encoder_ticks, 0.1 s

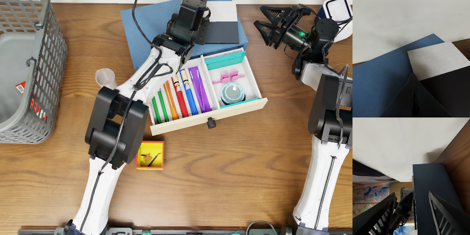R joints -11 149 98 50 -61 93, 621 -209 128, 63 77 -1, -3 0 -100, 61. L joints -26 137 112 -10 -9 -5, 605 -11 133, 80 -21 -57, -27 -96 -2, 0. Camera 33 39 898, 33 0 -94, 0 -100 0
1926,3738,3167,2616,1356,3103,61,1752,3612,3327,1931,1949,1988,0

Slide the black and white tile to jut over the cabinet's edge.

1926,3738,3167,2616,1356,3103,60,1723,3644,3392,1891,1940,1960,0
